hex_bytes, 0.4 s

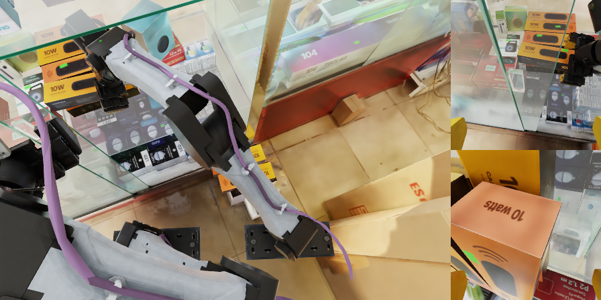R -314 569 393, -49 85 22, 29 40 -87, 92. L -298 340 135, -44 54 72, 86 2 52, 93. Camera 1137, 1 94 35, 100 -1 0

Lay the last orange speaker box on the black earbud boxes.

7E47D983B81B8157FE004800800800800800800000
